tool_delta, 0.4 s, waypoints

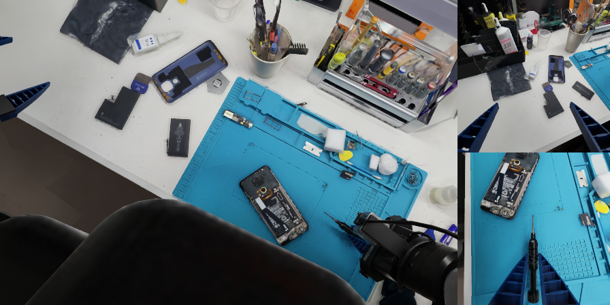R 249 845 -18, -41 86 29, 57 0 82, 15. L -339 660 260, 62 59 52, 66 -3 -75, 101. Camera 888, 0 99 17, 100 0 0

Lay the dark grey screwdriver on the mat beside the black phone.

R471506502499500501485
